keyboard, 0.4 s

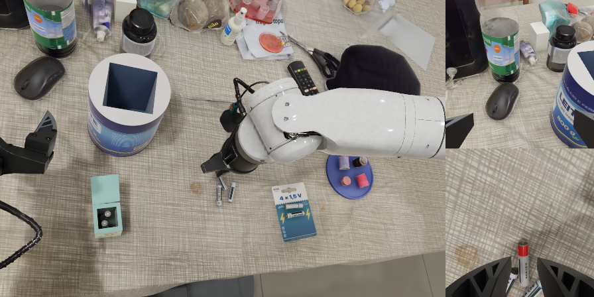R 229 655 196, 0 100 1, 91 0 42, 21. L -124 484 199, 14 59 80, 99 0 -17, 90. Camera 704, 30 89 33, 95 -32 0

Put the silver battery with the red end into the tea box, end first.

R> a1 f28 w2
